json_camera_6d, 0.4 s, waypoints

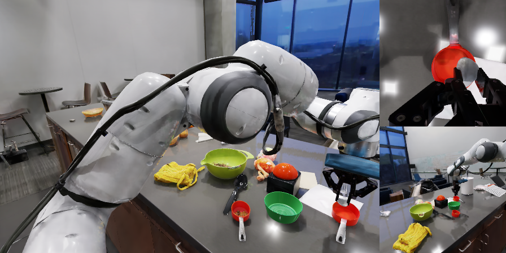R 482 227 658, 4 94 35, -77 -19 61, 25. Camera 537, -6 -94 -32
{"arm": {"position": [0.482, 0.227, 0.658], "rotation": [-0.642, 0.292, -0.709, -0.765, -0.194, 0.614], "gripper": 0.025}}

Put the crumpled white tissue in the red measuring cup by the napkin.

{"arm": {"position": [0.496, 0.223, 0.654], "rotation": [-0.629, 0.287, -0.722, -0.775, -0.161, 0.611], "gripper": 0.000}}
